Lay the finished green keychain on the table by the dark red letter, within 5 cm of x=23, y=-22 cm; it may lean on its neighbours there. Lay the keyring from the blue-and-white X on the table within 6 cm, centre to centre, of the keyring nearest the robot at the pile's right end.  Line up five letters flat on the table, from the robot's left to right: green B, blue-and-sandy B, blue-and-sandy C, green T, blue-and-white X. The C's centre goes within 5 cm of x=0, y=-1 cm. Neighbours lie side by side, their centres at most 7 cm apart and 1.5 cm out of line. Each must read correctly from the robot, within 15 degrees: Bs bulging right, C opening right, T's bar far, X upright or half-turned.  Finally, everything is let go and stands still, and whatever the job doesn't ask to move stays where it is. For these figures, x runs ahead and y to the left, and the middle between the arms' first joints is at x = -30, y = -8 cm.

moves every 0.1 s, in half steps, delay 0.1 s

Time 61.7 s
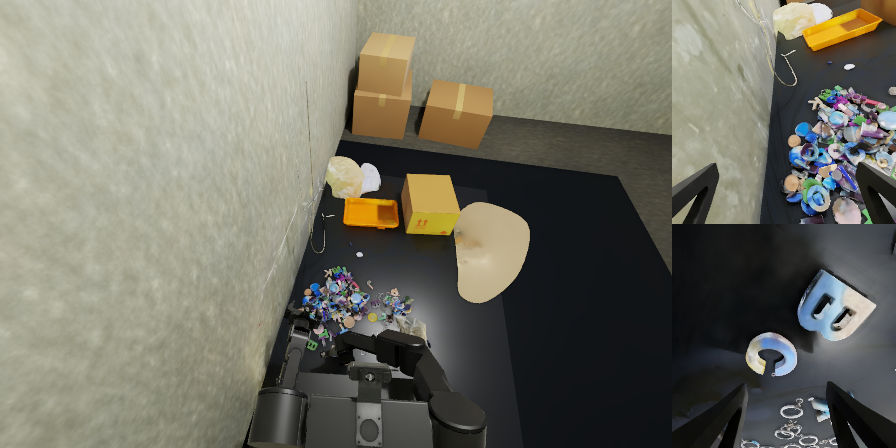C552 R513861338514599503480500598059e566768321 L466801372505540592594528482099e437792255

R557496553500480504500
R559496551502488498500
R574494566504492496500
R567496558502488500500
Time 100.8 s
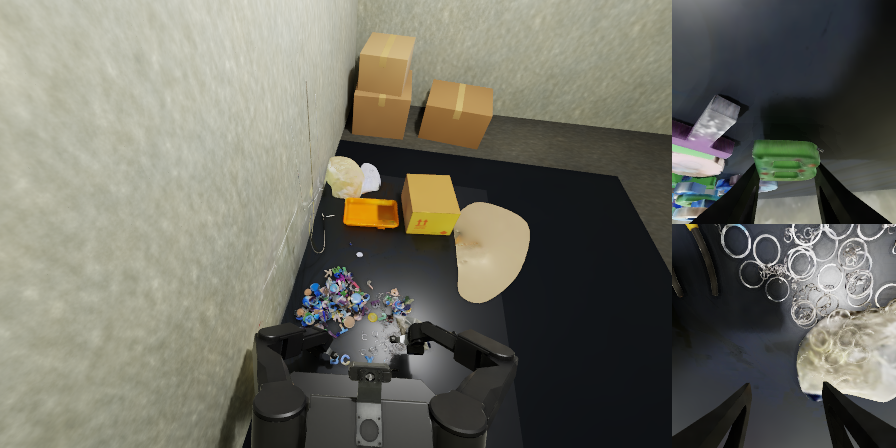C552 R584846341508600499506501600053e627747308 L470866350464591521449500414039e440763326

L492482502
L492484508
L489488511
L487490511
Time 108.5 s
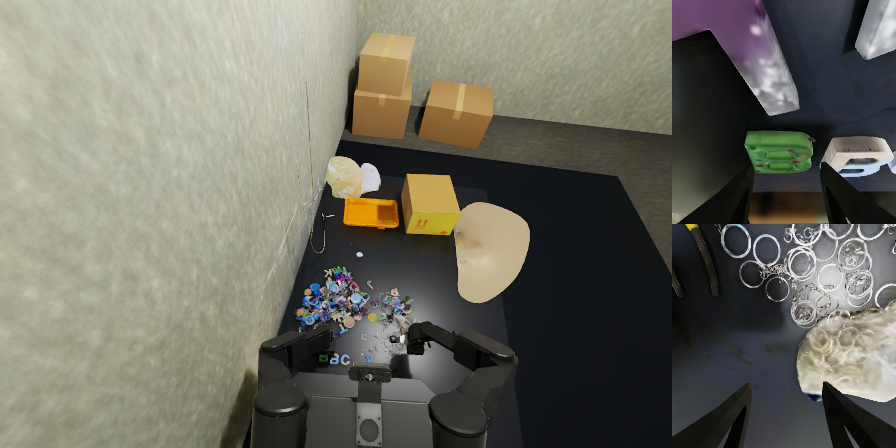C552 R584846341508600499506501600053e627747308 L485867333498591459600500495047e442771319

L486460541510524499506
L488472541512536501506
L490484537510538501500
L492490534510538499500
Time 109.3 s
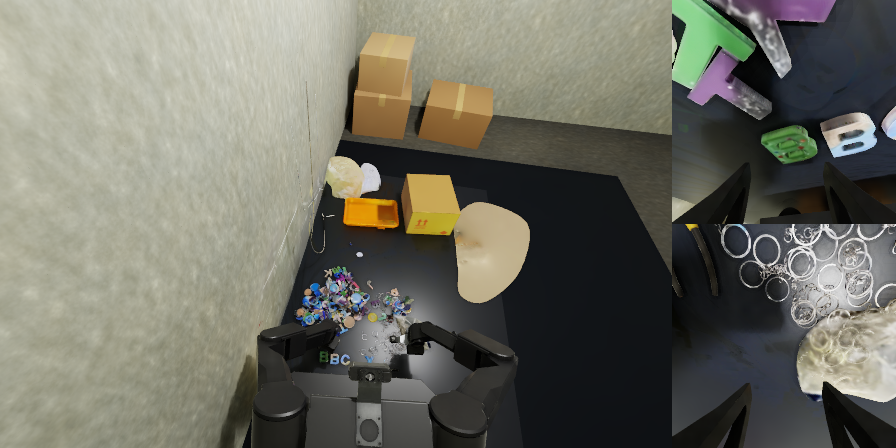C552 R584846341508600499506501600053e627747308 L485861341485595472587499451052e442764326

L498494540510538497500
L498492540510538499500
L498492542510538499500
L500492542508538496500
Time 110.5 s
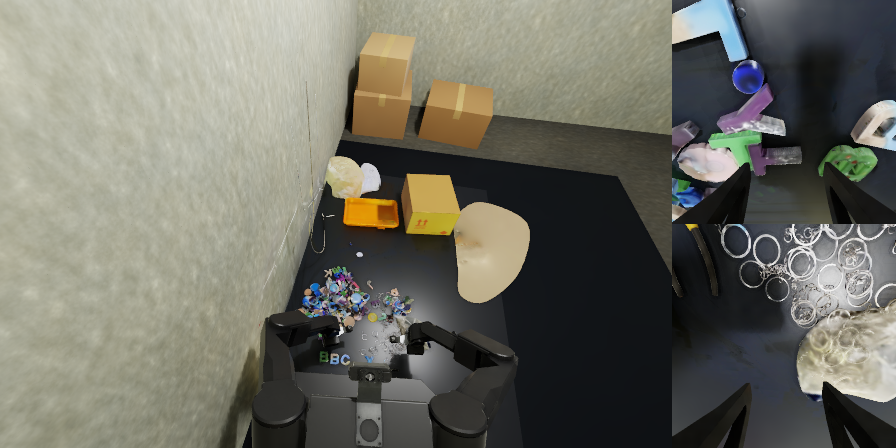C552 R584846341508600499506501600053e627747308 L488863354486599495521498402052e449755335

L495490546506536496500
L494490544504536496500
L494490538504520500500
L496494534506516500500
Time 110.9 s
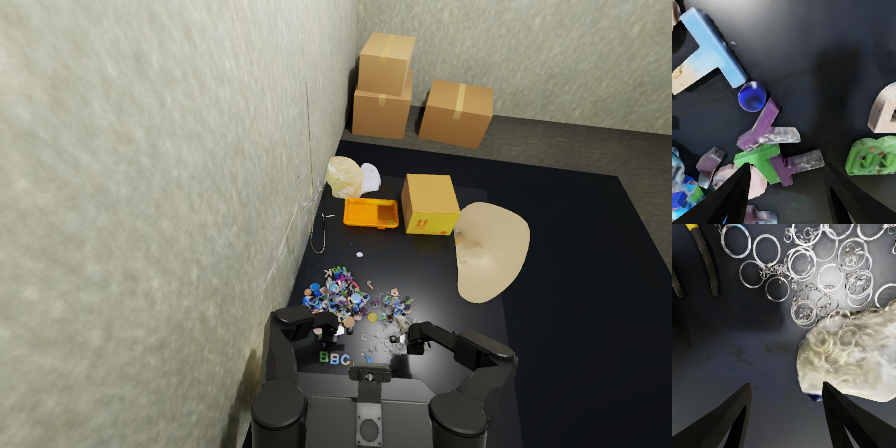C552 R584846341508600499506501600053e627747308 L489863358490600499495498400052e454752338

L498500530504520498500
L493498526504514502500
L494496528506504502500
L493500524
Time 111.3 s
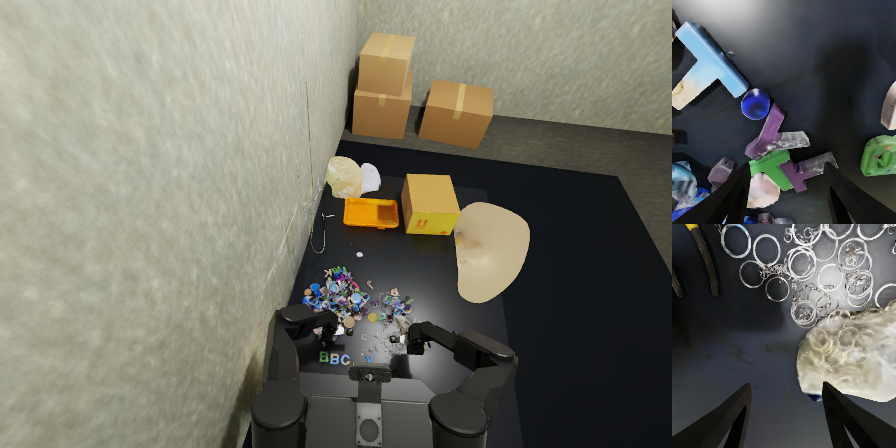C552 R584846341508600499506501600053e627747308 L490864359492600499486498401052e457752338

L491506521
L495504514e502510494
L496500508e498508494
hold
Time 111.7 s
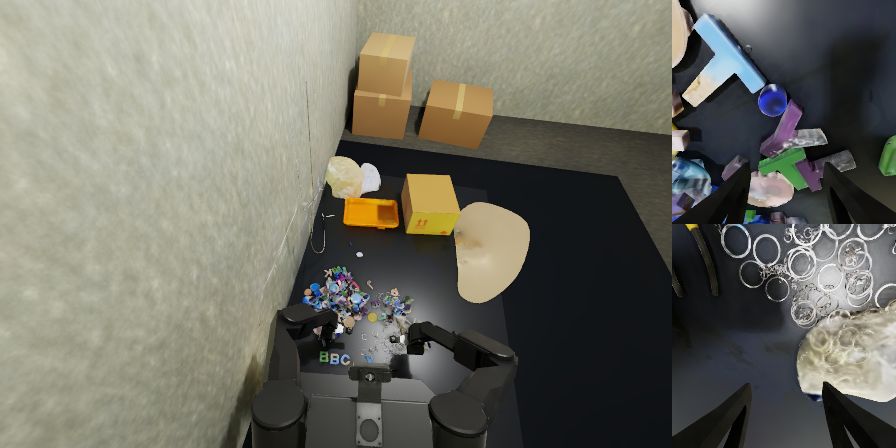C552 R584846341508600499506501600053e627747308 L490865362492600502484501401052e458753338

L492500502
L492500504
L492500504
L492500504
L494500502
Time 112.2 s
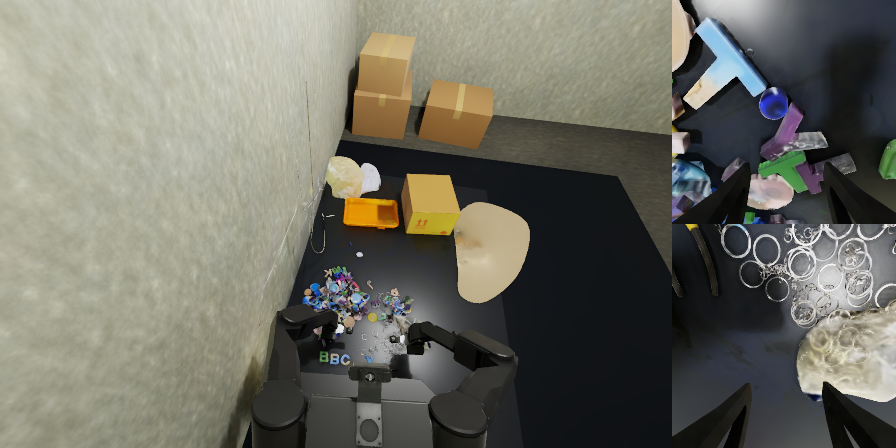C552 R584846341508600499506501600053e627747308 L490865362492600502484501401052e458753338

L496500502
hold
L496504498
L496510496500496500500
L496510496
L498510496
L500508500
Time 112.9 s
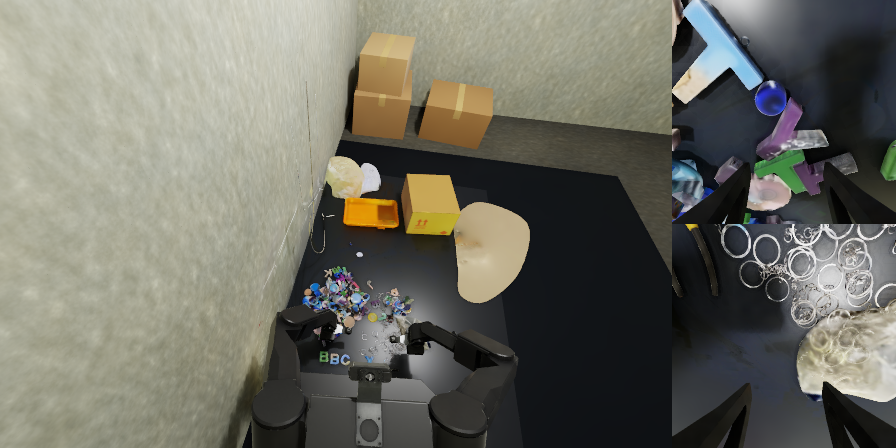C552 R584846341508600499506501600053e627747308 L488866362491600502486500401052e458754337

L502506500
L506504498
L512502495
L512502497
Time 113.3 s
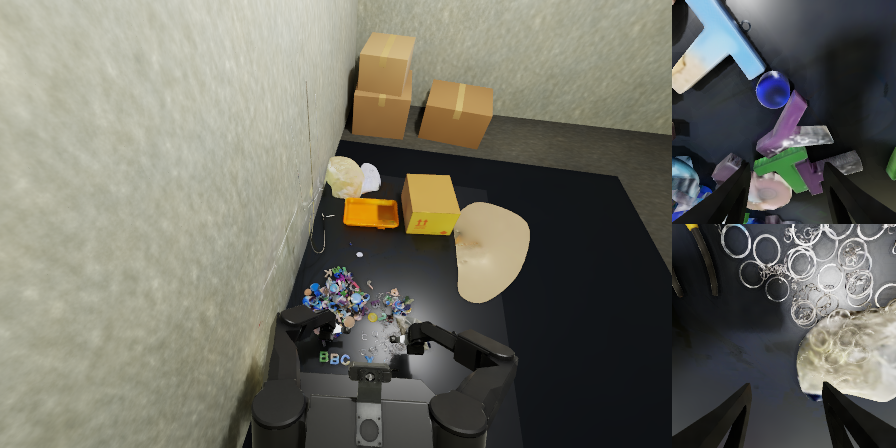C552 R584846341508600499506501600053e627747308 L487867362491600502488501401052e458754337

L512502497
L510502497
L504502498
hold
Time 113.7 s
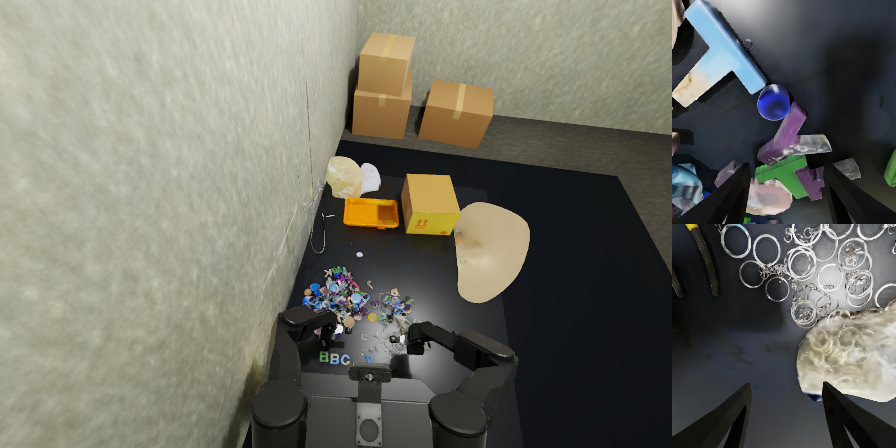C552 R584846341508600499506501600053e627747308 L488867362492600502487501401052e459755337

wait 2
L502502500
L504506500
L504508498
L502508496
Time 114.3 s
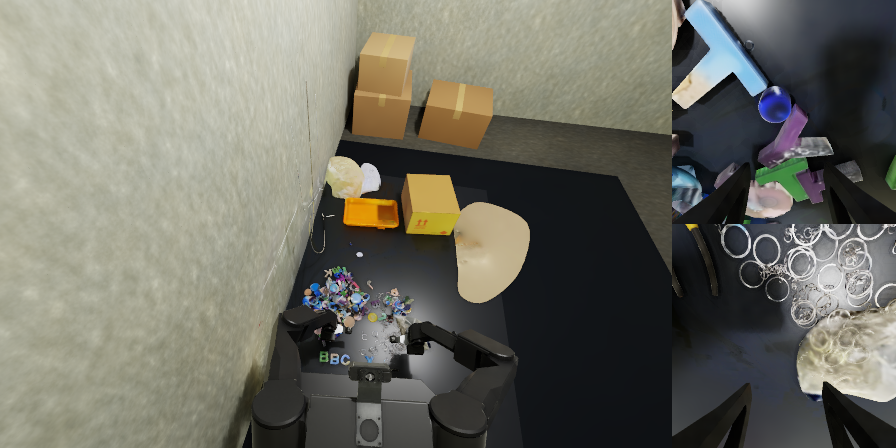C552 R584846341508600499506501600053e627747308 L489868362492600502487501401052e460755337

L498508496
L496508498
L496508500
L496506498
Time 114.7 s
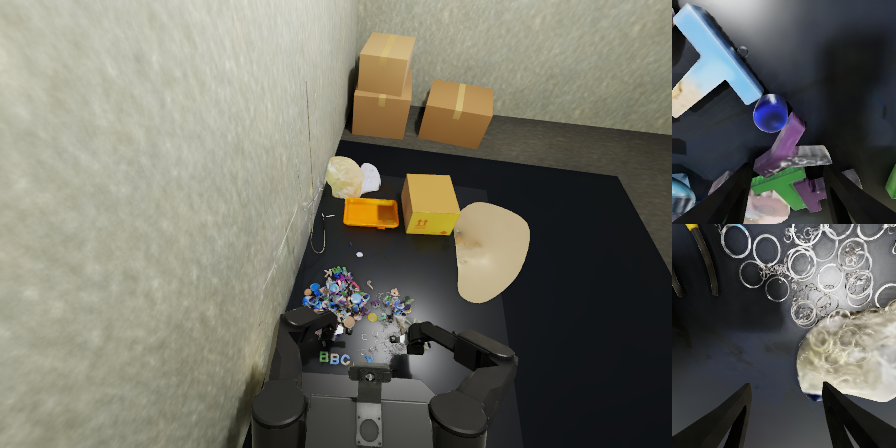C552 R584846341508600499506501600053e627747308 L489869361493600501488500401052e461756336

L494504502498496502500
L492502506500488502500
L489500511502484502500
L482502507500484502500
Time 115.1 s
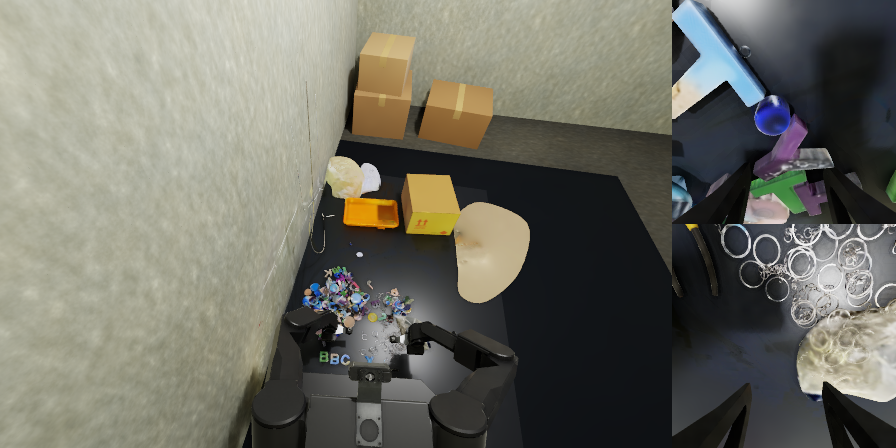C552 R584846341508600499506501600053e627747308 L489870362492600501491500400052e462756336

L480502507500488502500
L482500507500488502500
L484498507500486500500
L490498505500490500500
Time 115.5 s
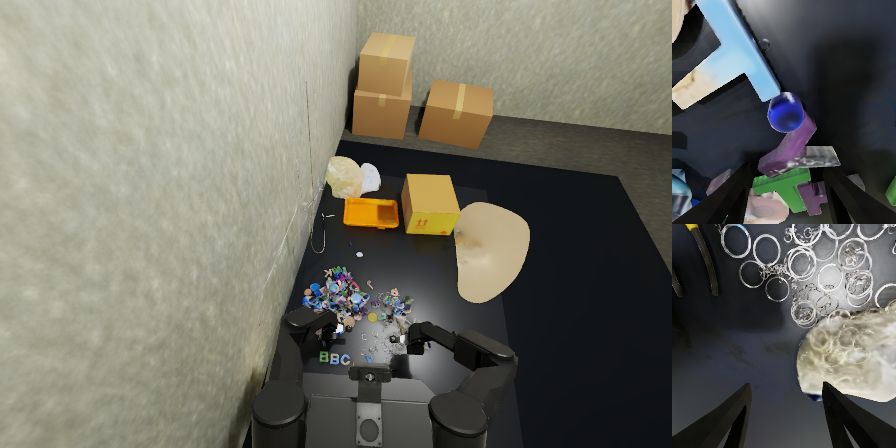C552 R584846341508600499506501600053e627747308 L489870362492600500498500400052e461757335

L486500503
L484500503
L486500503
L486500503
L486500503
L486500503
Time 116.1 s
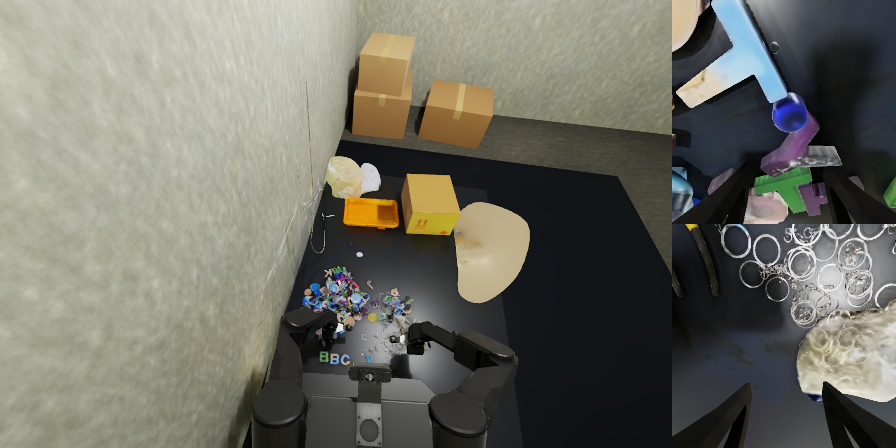C552 R584846341508600499506501600053e627747308 L489870363492600500501500400052e461757335

L492500500
hold
hold
hold
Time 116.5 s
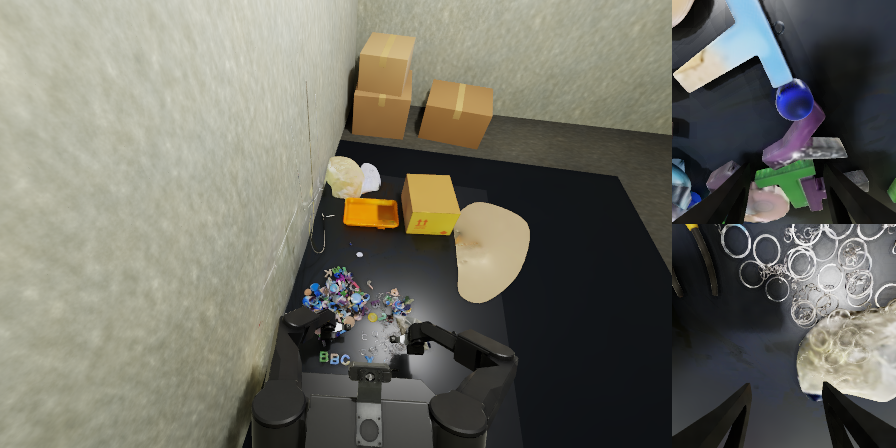C552 R584846341508600499506501600053e627747308 L487870363492600500502500400052e460757335

L502500500500500500482
L502500500500500500482
L502500500500500500490
L502500500500500500495
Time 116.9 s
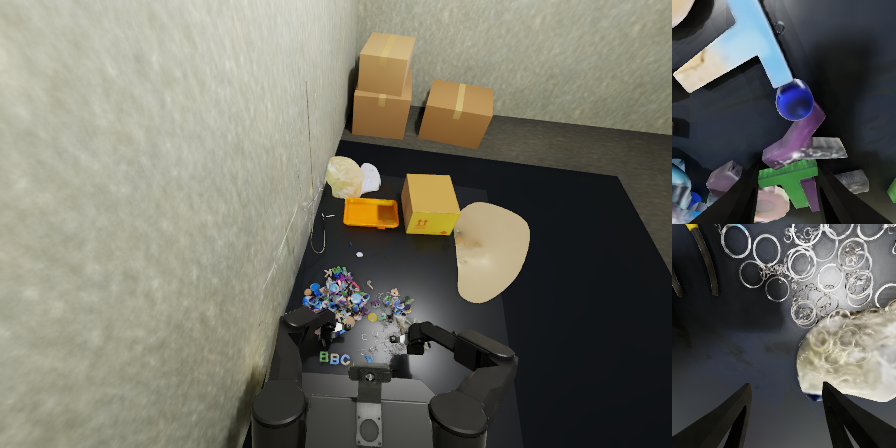C552 R584846341508600499506501600053e627747308 L487870363492600500502500400040e460757335

L502500500500500500495
L502500500500500498495
L501490510502500500505
L499480520504500500500
L497470520
L499462518
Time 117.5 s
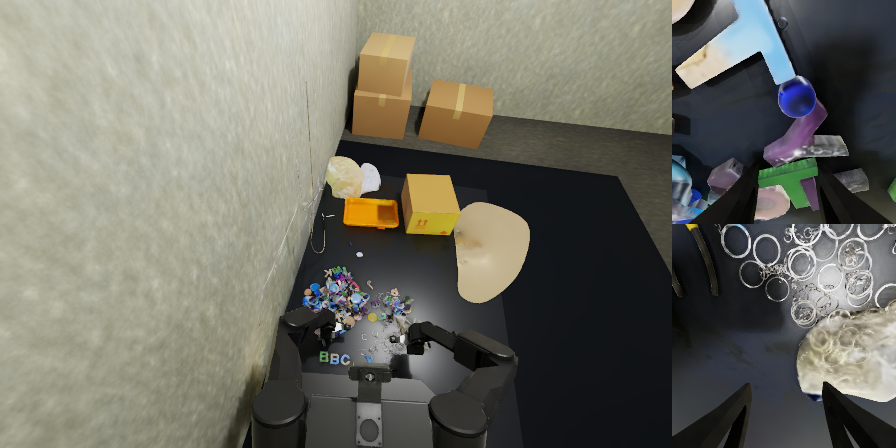C552 R584846341508600499506501600053e627747308 L487869363491600500503500400040e459757335

L505466514
L508476506502502498500
L512484495
L508486496498502498500
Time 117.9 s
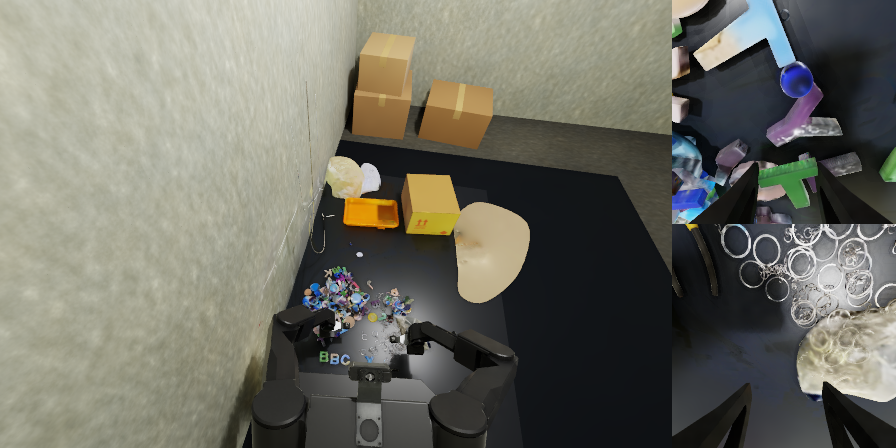C552 R584846341508600499506501600053e627747308 L486866363490600500503501400040e455755336

L504488502
L501490510
L501490512
L501490512
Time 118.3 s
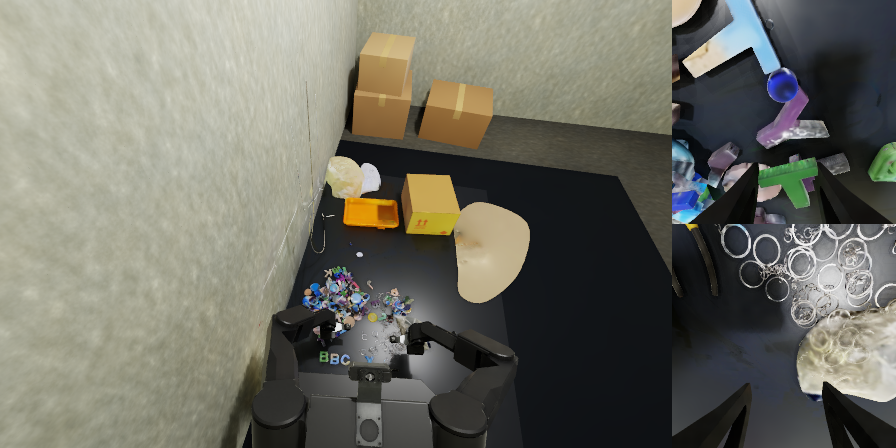C552 R584846341508600499506501600053e627747308 L487865361491600499503499400040e454755336

L501490512
L501490512
L501490512
L501492510
L500496504
hold
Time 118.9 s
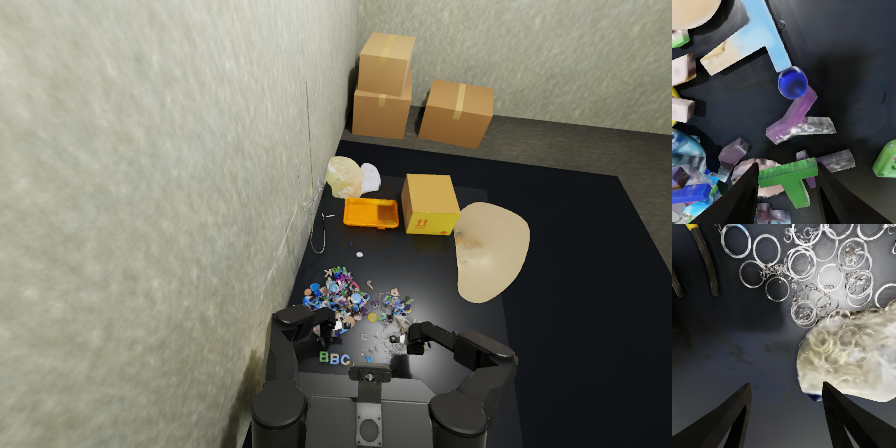C552 R584846341508600499506501600053e627747308 L487864363491600500502500400040e454754337

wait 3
L510500497498490498500
L520498493494480496500
L529498486490470497500
L537502480490466497500
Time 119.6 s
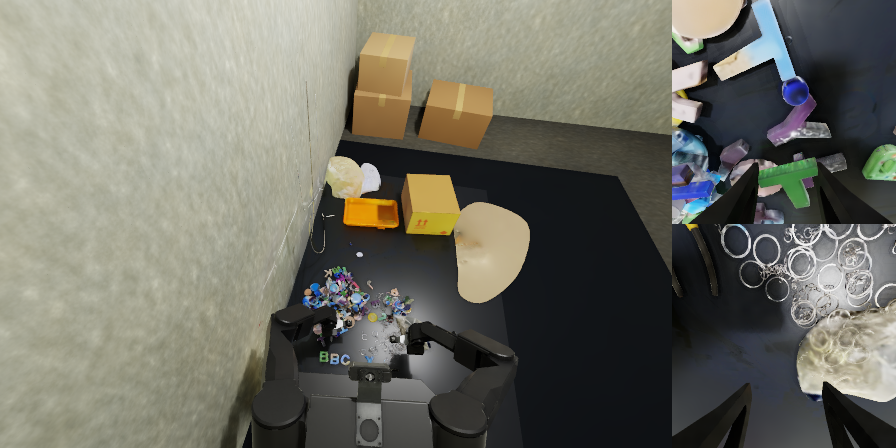C552 R584846341508600499506501600053e627747308 L490861363493600495515496401040e454754336

L541510474490464495500
L550512461488464493500
L554512461490466493500
L560508461490466493500
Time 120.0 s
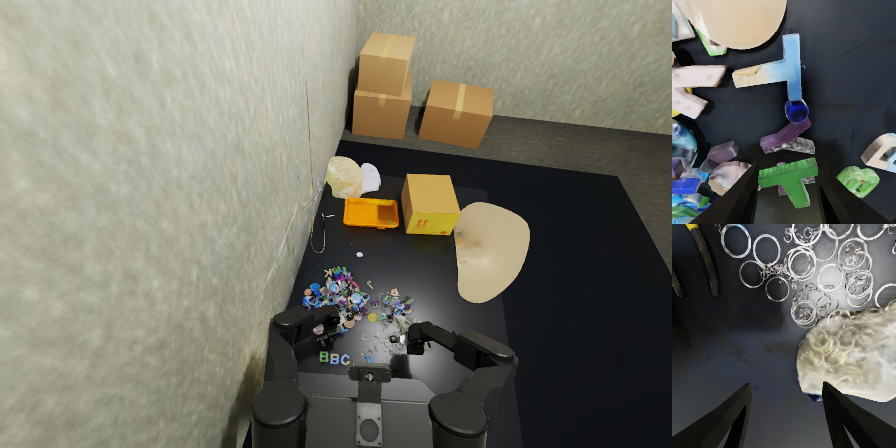C552 R584846341508600499506501600053e627747308 L493861362497599490539492408040e453756335

L566506454489466491500
L571506450491468490500
L573508446494468492500
L573508444494468492500
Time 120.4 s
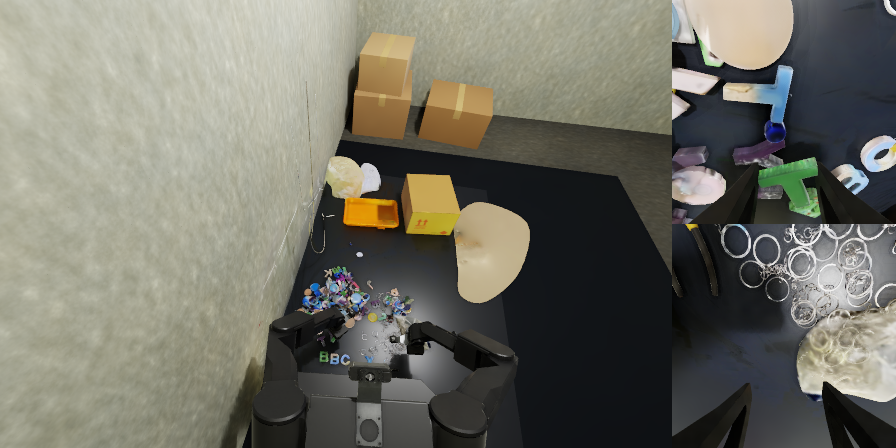C552 R584846341508600499506501600053e627747308 L501861358504599488565488425040e452761331

L579506438496468494500
L579506436498468496500
L584506427498470500500
L584508423498470504500
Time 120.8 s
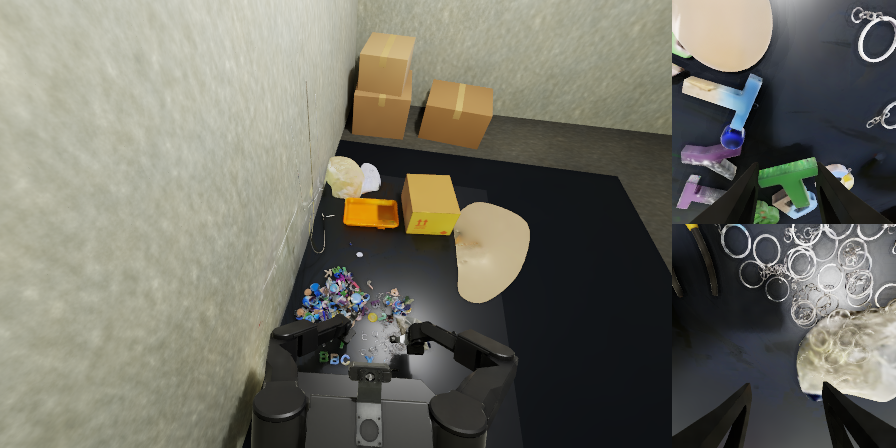C552 R584846341508600499506501600053e627747308 L509862353506599491581490443040e453766327

L569506440496486498500
L561508443496492502500
L538512456501486512500
L547514447501490510500
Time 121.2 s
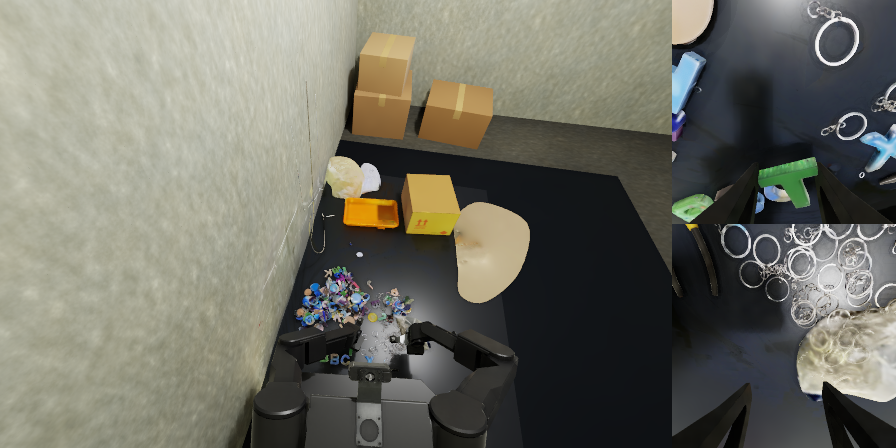C552 R584846341508600499506501600053e627747308 L517862346502600492590495456040e459771323

L549514443498494506500
L534520458
L518524469498500504500
L509528473498500506500
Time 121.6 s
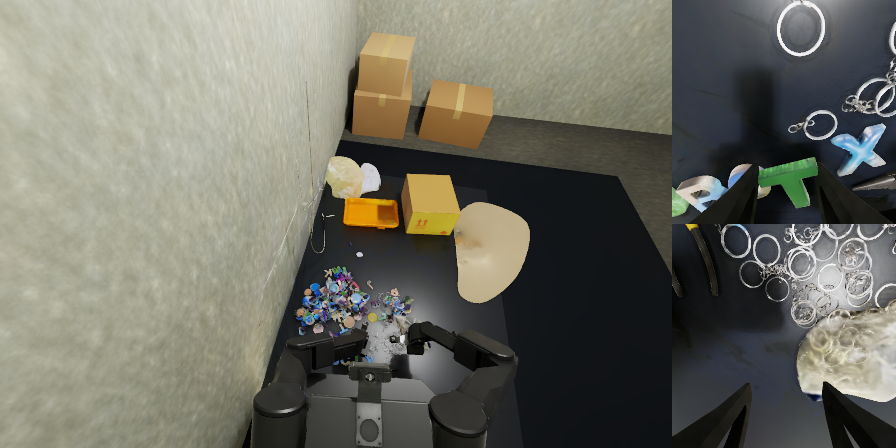C552 R584846341508600499506501600053e627747308 L523863340499600493592498461040e465773321

L511522475
L513520477
L511522479
L511526479
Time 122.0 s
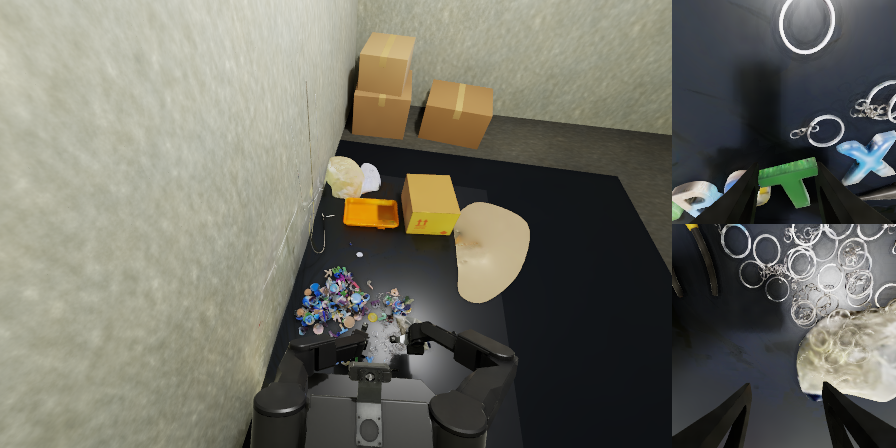C552 R584846341508600499506501600053e627747308 L522866340498600493592500462040e467774320

L511524475
L513518475
L513512477
L515510477
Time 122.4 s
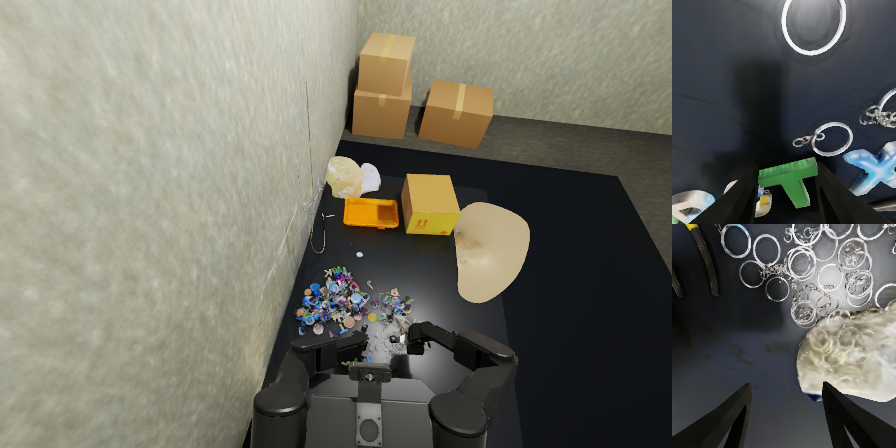C552 R584846341508600499506501600053e627747308 L522868340497600493592500462040e468775319

L515508477
L515508477
L513506481
L506504492
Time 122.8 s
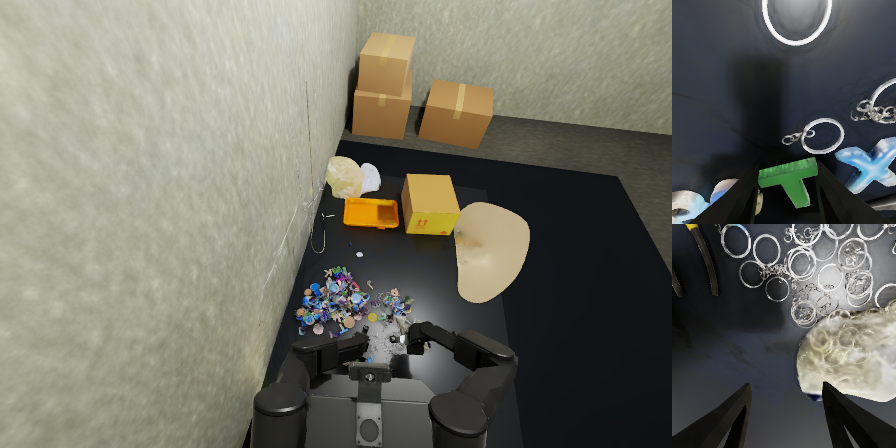C552 R584846341508600499506501600053e627747308 L524869338497600492592499461040e469775319

hold
L496502502
hold
hold
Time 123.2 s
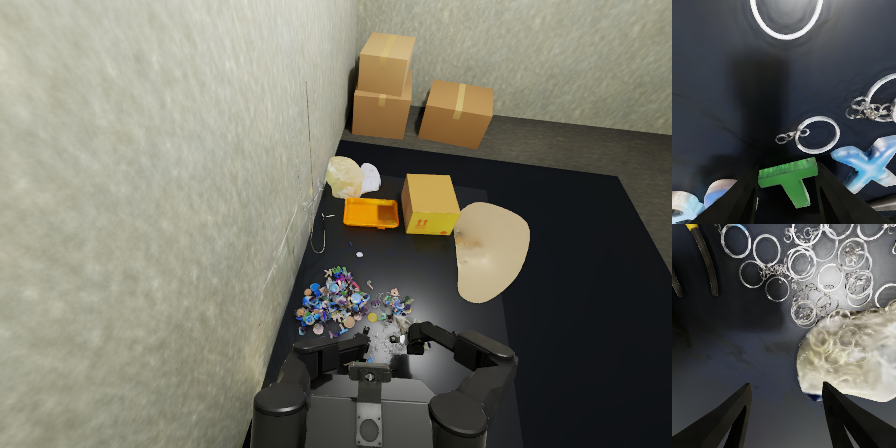C552 R584846341508600499506501600053e627747308 L524869337497600492592500461040e470775318

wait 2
L496498500500500500514
L492498502500500502508
L493484510
L493472518504500500500
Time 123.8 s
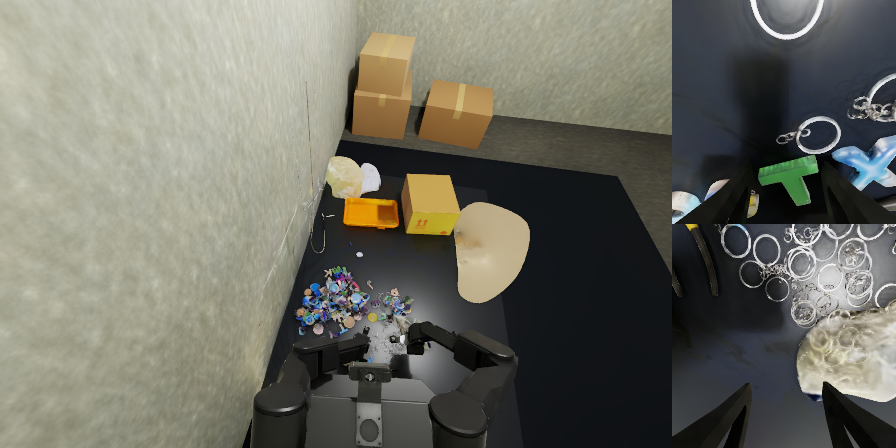C552 R584846341508600499506501600053e627747308 L523869337496600492592501461048e469775319

L497462522
L490460529
L462450542
L442438547
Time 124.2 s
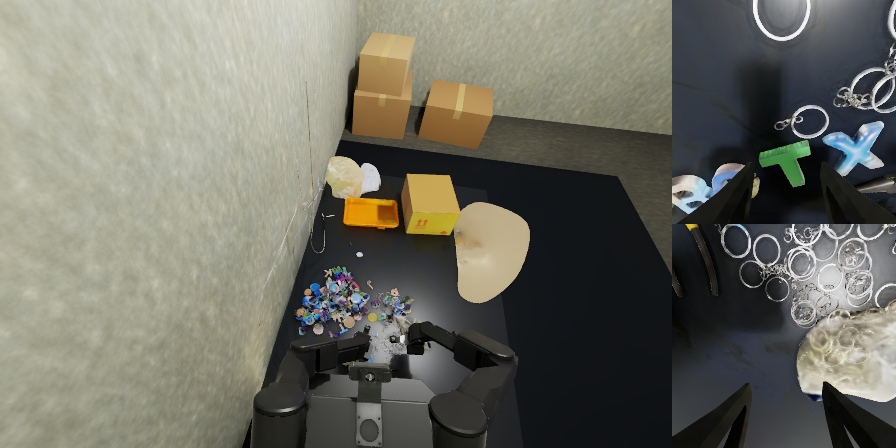C552 R584846341508600499506501600053e627747308 L524864338497600492592500461048e466774320

L431444554
L437458552502498500500
L456468538
L468472530
